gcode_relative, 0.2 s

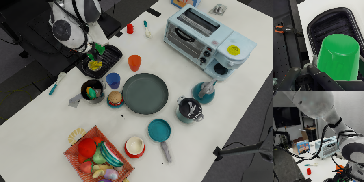R 366 -71 140, -21 44 -87, 91 -24 -33, 71. Camera 926 -401 880, -29 35 -89, 76 66 1

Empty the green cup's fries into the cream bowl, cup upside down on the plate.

G91 G1 X0.0 Y0.0 Z0.0 A0.0 B0.0 C0.0 S32.4
